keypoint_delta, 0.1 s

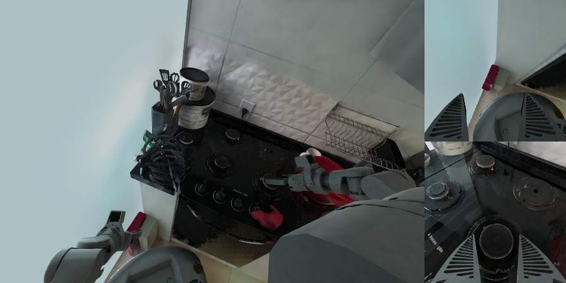R 435 601 429, -20 84 51, 93 0 37, 86. L -187 844 236, -2 90 43, 100 0 5, 119. Base. Head -26 48. Camera 662, 16 69 70, 98 -22 0

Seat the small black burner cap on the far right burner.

R502489497505500502493501498 L500500500500500500500500500 B500500500 E500499
